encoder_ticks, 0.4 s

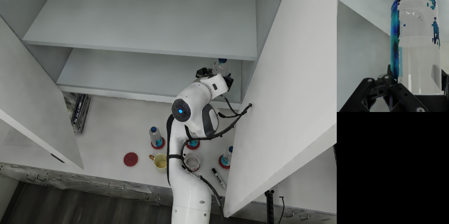R joints 8 10 -16 -71 -31 139 35, 761 -138 654, 77 -46 -44, 51 86 0, 63. Camera 148 -2 1408, 49 8 -87, 4 -100 -7
2141,2161,1870,1237,1699,3624,2448,63

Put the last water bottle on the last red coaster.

2177,2071,1874,1162,1623,3579,2508,23
